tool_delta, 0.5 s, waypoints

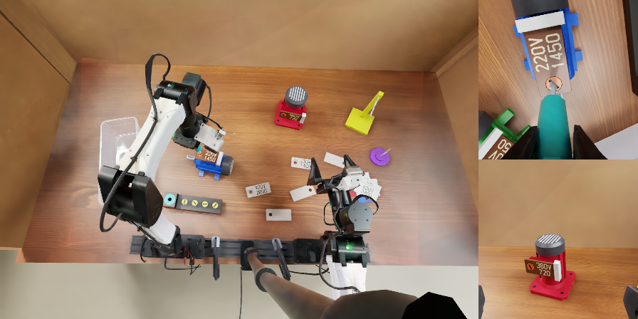R 256 705 271, -12 -3 99, 99 7 12, 95. L -142 738 343, 2 100 -1, -38 0 -92, 22. Camera 930, -1 93 36, 100 1 0

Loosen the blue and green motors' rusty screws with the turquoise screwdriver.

R500500500500500500500 L498501506500497498478
